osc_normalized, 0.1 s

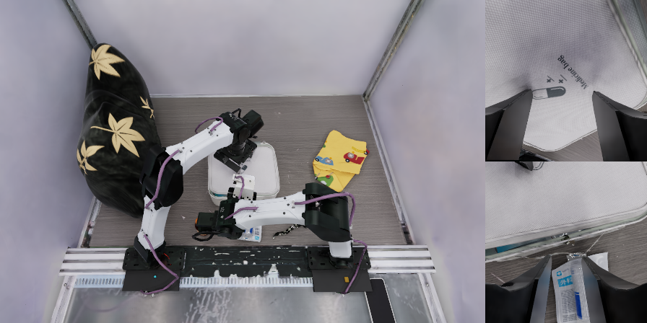R 166 4 100, 81 -18 -55, -21 -98 0, 37. L 319 8 109, 23 8 -97, 81 -57 14, 69. Camera -178 -10 947, 51 2 -86, 0 -100 -2

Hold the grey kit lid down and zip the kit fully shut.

[0.032, -0.001, -0.023, 0.007, 0.000, 0.025, 0.30, 0.000, 0.000, 0.000, 0.000, 0.000, 0.000, -0.57]
